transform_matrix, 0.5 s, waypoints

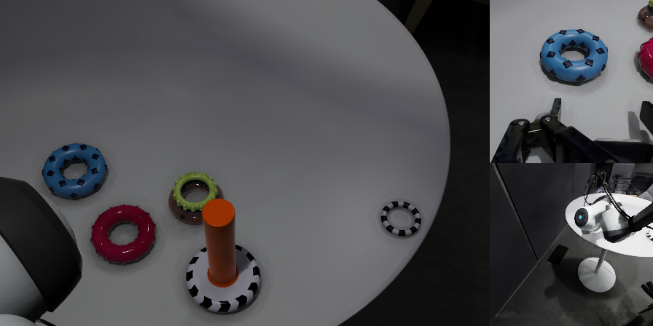R 658 90 20, 29 -77 -57, -93 -36 0, 88. Camera 11 -14 950, 55 -19 -81, -33 -94 0
matrix: 0.204 -0.934 0.294 0.658 -0.529 -0.358 -0.770 0.090 0.824 0.001 -0.567 0.020; gripper: 0.088

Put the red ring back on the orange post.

matrix: 0.214 -0.931 0.295 0.559 -0.533 -0.364 -0.764 0.038 0.819 0.006 -0.574 0.019
